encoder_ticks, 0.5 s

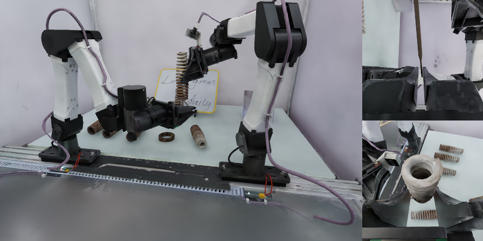R joints 24 78 72 -60 -71 -63, 179 -59 268, -26 92 -30, 96 27 -2, 47. L joints -106 102 37 67 -74 -90, 38 -108 193, 84 -54 1, 1 2 100, 4. Camera -598 -197 403, 92 17 -36, 18 -98 0
2326,2931,2864,1368,1245,1335,47,839,3212,2464,2807,1211,1024,4

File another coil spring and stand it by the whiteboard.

2327,2930,2863,1371,1249,1338,1,967,3212,2461,2799,1213,1021,0
